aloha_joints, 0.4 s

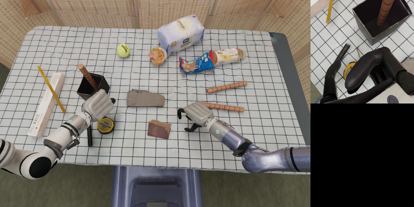R joints 41 -84 4 -97 -62 45 -12, 321 -109 51, -25 52 -82, 90 43 -1, 43, tips -8 87 125, -20 125 145, -22 77 84, -37 81 73, -51 82 59. L joints -54 -71 13 -115 50 67 81, 366 239 111, 20 31 -93, 72 -69 -8, 95, tips 0 66 142, 12 153 148, 16 79 82, 31 83 70, 47 86 60. Camera 142 7 739, 36 1 -93, 1 -100 -1
[-0.951, -1.245, 0.230, -1.999, 0.867, 1.174, 1.409, 0.94, 0.000, 0.066, 0.142, 0.012, 0.153, 0.148, 0.016, 0.079, 0.082, 0.031, 0.083, 0.070, 0.047, 0.086, 0.060, 0.709, -1.472, 0.065, -1.696, -1.079, 0.789, -0.206, 0.43, -0.008, 0.087, 0.125, -0.020, 0.125, 0.145, -0.022, 0.077, 0.084, -0.037, 0.081, 0.073, -0.051, 0.082, 0.059]

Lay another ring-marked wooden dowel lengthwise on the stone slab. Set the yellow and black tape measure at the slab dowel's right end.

[-0.914, -1.157, 0.249, -1.882, 1.144, 0.976, 1.024, 1.00, 0.000, 0.066, 0.142, 0.012, 0.153, 0.148, 0.016, 0.079, 0.082, 0.031, 0.083, 0.070, 0.047, 0.086, 0.060, 0.644, -1.420, 0.085, -1.685, -0.991, 0.840, -0.195, 0.49, -0.008, 0.088, 0.124, -0.020, 0.124, 0.145, -0.022, 0.077, 0.084, -0.037, 0.081, 0.073, -0.051, 0.082, 0.059]
